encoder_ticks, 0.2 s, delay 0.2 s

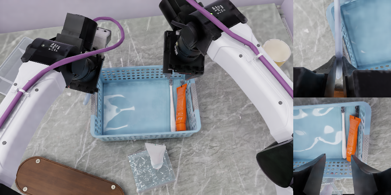R joints 24 130 132 -76 6 34, 432 -110 159, 30 3 -95, -17 -98 -8, 44. L joints -24 125 115 -59 -3 0, 441 123 126, 36 -10 -93, -38 -93 -5, 11. Camera 134 15 743, 38 -6 -92, -14 -99 0
2318,3529,3554,1183,2112,2430,44,1780,3465,3352,1376,2010,2044,11

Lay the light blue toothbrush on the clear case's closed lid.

2329,3560,3578,1106,2129,2459,45,1867,3463,3345,1388,2042,2146,0
